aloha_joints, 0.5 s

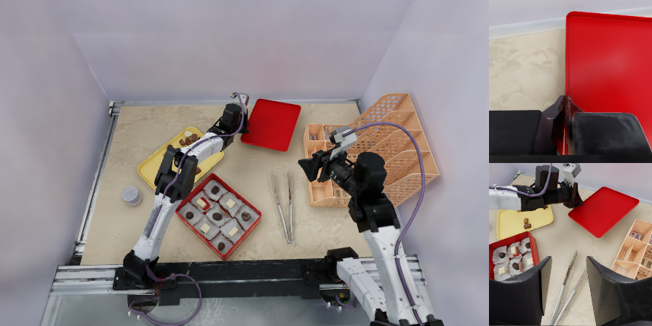R joints 7 43 51 -23 -23 2, 267 -201 303, 83 50 -24, 48 -87 -14, 46. L joints -30 148 117 5 -3 -14, 600 -38 55, 80 -41 -44, -35 -91 21, 2. Camera -144 10 979, 51 -3 -86, -3 -100 2
[-0.524, 2.574, 2.050, 0.090, -0.045, -0.246, 0.03, 0.122, 0.748, 0.896, -0.394, -0.409, 0.041, 0.53]

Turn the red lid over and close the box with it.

[-0.486, 2.349, 1.880, 0.106, 0.101, -0.389, 0.00, 0.223, 0.770, 0.953, -0.346, -0.900, -0.586, 0.52]
